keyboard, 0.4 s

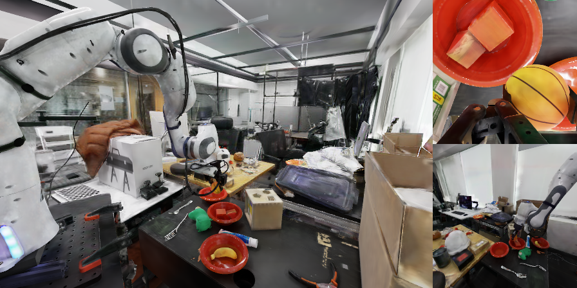R 1 407 833, 13 98 16, -80 1 60, 52. Camera 558, 0 20 98, 100 0 0

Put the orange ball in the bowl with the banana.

> d3 r3 s47 k2 q1 j1 x40
